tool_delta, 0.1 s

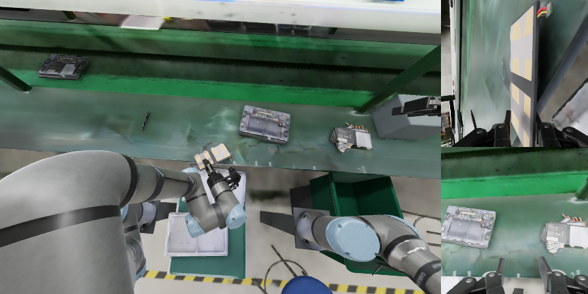R 520 358 243, -6 91 42, 99 9 -5, 47. L -60 725 190, -39 54 75, 24 84 -48, 30. Camera 752, 1 93 35, 100 -1 0

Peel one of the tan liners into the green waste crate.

R459526498518494504469 L499484495501500500484
